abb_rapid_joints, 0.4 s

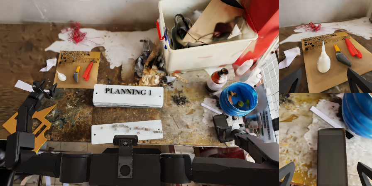R joints -6 116 67 -104 -92 14 -8, 228 -548 128, 57 10 -82, 16 -99 -1, 99. L joints 10 -61 -9 70 57 -34 -5, 489 496 123, 90 -35 -25, -36 -93 0, 75. Camera -7 -44 1234, 37 -1 -93, 1 -100 1
T_ROB_R: MoveAbsJ [-6.2,115.8,66.9,-104.3,-91.8,14.4,-8.1], vmax, fine, tool0;
T_ROB_R: g_MoveTo 98.7;
T_ROB_L: MoveAbsJ [10.2,-60.8,-9.4,69.6,56.8,-34.0,-5.1], vmax, fine, tool0;
T_ROB_L: g_MoveTo 74.9;

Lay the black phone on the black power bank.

T_ROB_R: MoveAbsJ [-6.5,116.0,66.9,-104.4,-91.9,14.9,-8.2], vmax, fine, tool0;
T_ROB_R: g_MoveTo 99.7;
T_ROB_L: g_MoveTo 75.3;
